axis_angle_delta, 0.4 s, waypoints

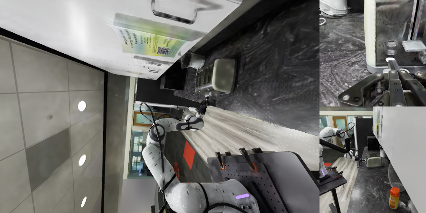R 695 25 47, 79 -53 -32, -57 -82 -1, 0. Camera 132 -601 631, 54 83 -15, 1 -18 -98

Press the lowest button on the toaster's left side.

position: 0.4 -0.3 -0.5; rotation: -0.04 0.96 0.27 2.1
